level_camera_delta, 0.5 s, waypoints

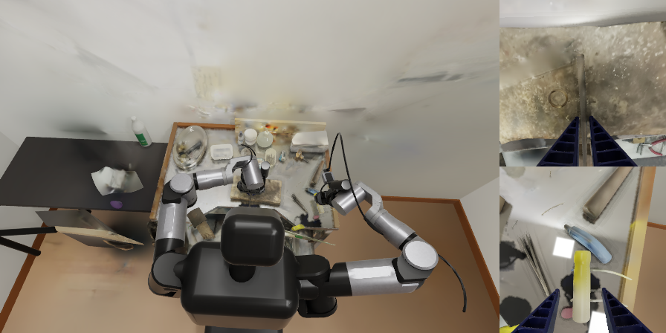R 350 1062 484, -8 88 47, 98 -1 18, 45. L 31 1129 531, 3 98 18, 99 0 -12, 13. Camera 1169, 2 86 52, 100 -2 0

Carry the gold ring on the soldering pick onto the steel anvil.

R500500500500500500501 L500500499500500501487
